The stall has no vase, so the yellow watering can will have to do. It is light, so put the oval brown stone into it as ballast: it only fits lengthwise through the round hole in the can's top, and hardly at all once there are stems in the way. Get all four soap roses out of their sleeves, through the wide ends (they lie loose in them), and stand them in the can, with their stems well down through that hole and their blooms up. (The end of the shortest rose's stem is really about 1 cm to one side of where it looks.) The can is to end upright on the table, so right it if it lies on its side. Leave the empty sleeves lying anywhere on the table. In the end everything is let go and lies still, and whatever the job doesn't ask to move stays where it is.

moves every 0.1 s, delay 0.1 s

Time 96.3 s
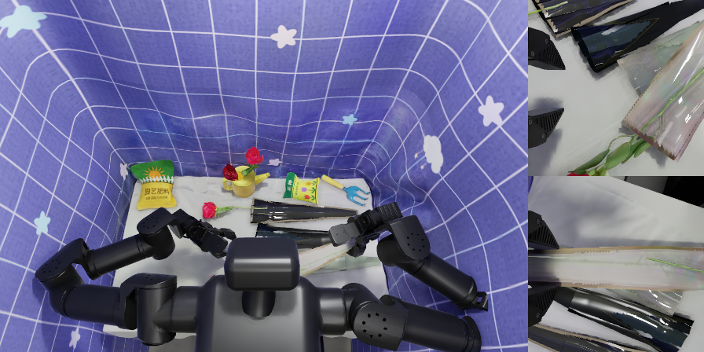C560 R572758333491600499469498595045e632707267 L473788342546588506447533422047e371721296

R513518486498505505490e490500463 L502502487496494499500
R513518488498505504490e490490466 L502502485495494498495
R518522483498505504490 L502502481493491498495
R521525481498507506490 L502502479493491498500
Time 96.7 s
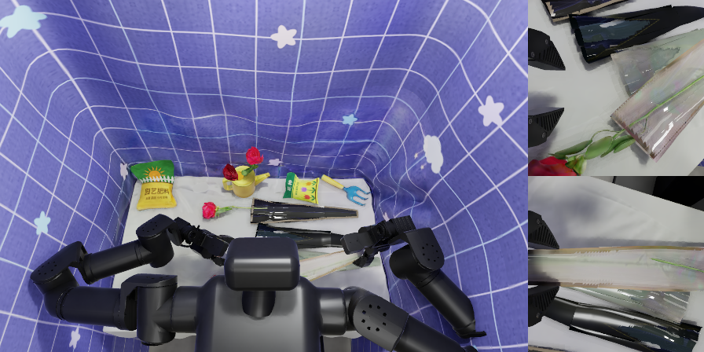C560 R578766327484599498476498597045e627709250 L474789335549587504458527413045e370719294

R513517487498506505490 L502501485495495498500
R512518488498505505490e491484480 L501502485495494499500
R515523486499505506490e490480478 L502502482494491498500
R521527479497507506490 L503502477492491498500
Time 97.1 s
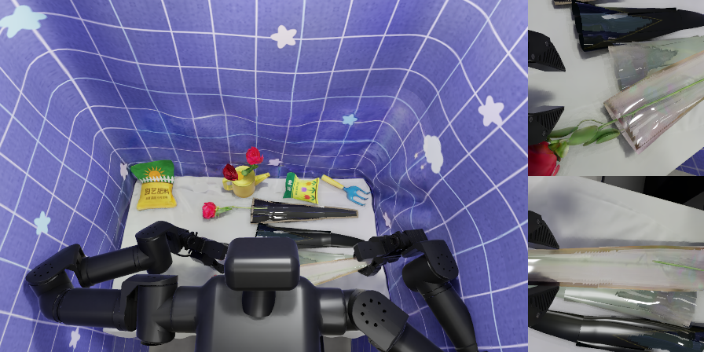C560 R584774322476597498483498598045e621708237 L476790329551586502469521407043e369716291

R516529480498507507490 L502503477492490498494
R512530482498507507490 L503502476492489497494
R509527484498505506490 L502502478492491498495
R508527485499505507490 L502503478492491498495
